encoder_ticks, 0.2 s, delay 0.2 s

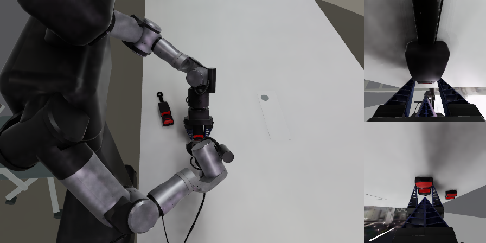R joints -38 -29 37 -79 -78 61 27, 366 15 66, 1 64 -77, -100 2 0, 0. L joints -42 38 -49 -74 85 56 -22, 368 48 21, -1 -54 -84, 100 -1 0, 53. Camera 257 -518 960, 4 58 -81, 100 -6 0
1611,1713,2468,1144,1166,2745,2354,0,1570,2476,1494,1209,3013,2686,1796,53

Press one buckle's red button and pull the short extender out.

1608,1726,2474,1157,1172,2737,2351,0,1570,2476,1494,1209,3013,2687,1796,13
